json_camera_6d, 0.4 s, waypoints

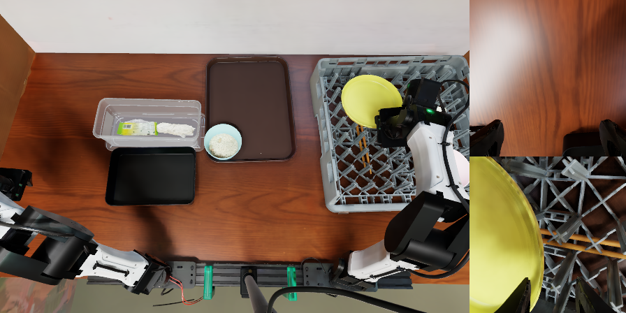R 418 -77 835, 11 -4 99, 10 100 2, 29. L -531 102 731, -12 33 94, 9 -93 35, 65. Camera 903, -1 -34 -94
{"right": {"position": [0.418, -0.077, 0.835], "rotation": [0.989, -0.092, -0.114, 0.096, 0.995, 0.025], "gripper": 0.029}, "left": {"position": [-0.531, 0.102, 0.731], "rotation": [-0.989, -0.125, -0.080, 0.090, -0.934, 0.345], "gripper": 0.065}}

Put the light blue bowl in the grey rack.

{"right": {"position": [0.322, -0.071, 0.806], "rotation": [0.832, -0.535, -0.145, 0.551, 0.829, 0.098], "gripper": 0.030}, "left": {"position": [-0.531, 0.102, 0.731], "rotation": [-0.989, -0.126, -0.080, 0.091, -0.934, 0.345], "gripper": 0.065}}
